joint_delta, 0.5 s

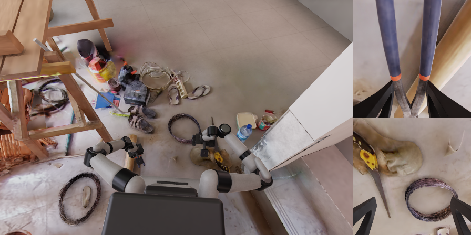R joints -35 67 -31 -125 -21 -51 -90, 360 -178 338, 1 1 -100, 4 100 1, 89. L joints -65 51 -100 -82 -35 -21 -35, 347 261 136, -1 -1 -100, -47 88 0, 38. Camera -107 -7 1415, 52 0 -85, 4 -100 3

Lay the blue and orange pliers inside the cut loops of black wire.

L396653501461655487420462
